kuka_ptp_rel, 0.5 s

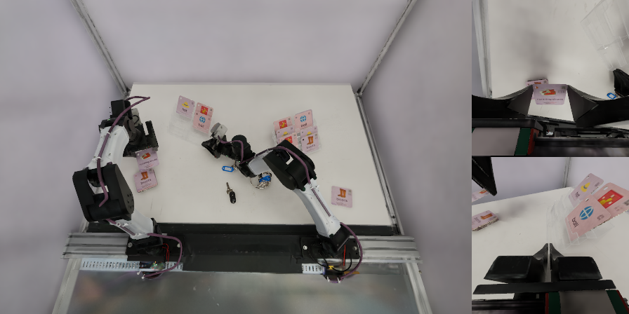R joints 44 140 76 61 -19 -1, 407 161 39, 45 89 -5, 89 -45 2, 0. L joints 13 90 69 -43 1 -7, 331 376 105, 39 6 -92, 33 -94 7, 78. Camera -179 11 941, 50 2 -87, 2 -100 -1

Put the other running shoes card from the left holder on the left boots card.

R: PTP_REL {A1 -0.07, A2 -0.07, A3 -0.16, A4 0.09, A5 -0.07, A6 -0.01}
L: PTP_REL {A1 2.81, A2 0.43, A3 -10.53, A4 8.96, A5 -0.55, A6 0.89}
L: GRIP(72.9)
